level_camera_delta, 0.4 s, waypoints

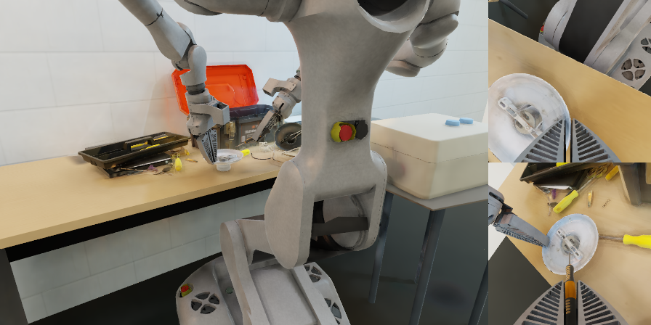R 46 290 1073, -61 74 -27, 24 50 83, 15. L -108 349 1000, 13 97 20, -50 24 -83, 7. Camera 406, 0 34 94, 100 0 0

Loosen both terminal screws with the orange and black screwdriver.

R501501499499500500485 L499499501500500500493
